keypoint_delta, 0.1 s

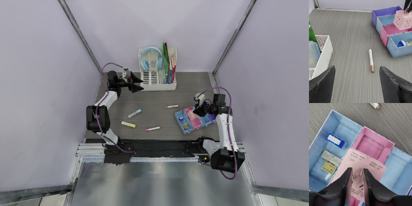R 264 789 393, -59 65 48, 64 0 77, 16. L -110 681 550, 100 -1 9, 9 0 -100, 57. Camera 966, -3 86 50, 100 3 0

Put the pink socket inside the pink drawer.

R499507501520511510502512484 L496494492498499497504503488
